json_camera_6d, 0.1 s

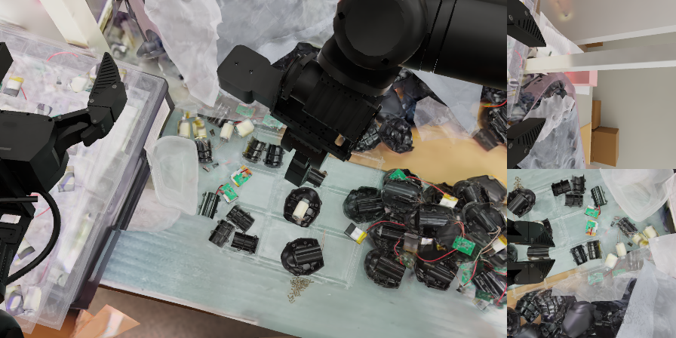R 74 -4 733, -1 31 95, 55 -79 26, 21. L -212 -136 559, 9 -82 57, 99 10 -1, 108. Camera 750, 0 -30 -95
{"right": {"position": [0.074, -0.004, 0.733], "rotation": [-0.836, -0.526, 0.158, 0.549, -0.794, 0.262], "gripper": 0.021}, "left": {"position": [-0.212, -0.136, 0.559], "rotation": [0.046, -0.564, -0.824, 0.995, 0.101, -0.014], "gripper": 0.108}}

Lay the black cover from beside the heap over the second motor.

{"right": {"position": [0.077, 0.001, 0.734], "rotation": [-0.734, -0.647, 0.205, 0.679, -0.699, 0.224], "gripper": 0.000}, "left": {"position": [-0.212, -0.136, 0.559], "rotation": [0.046, -0.564, -0.824, 0.995, 0.101, -0.014], "gripper": 0.108}}
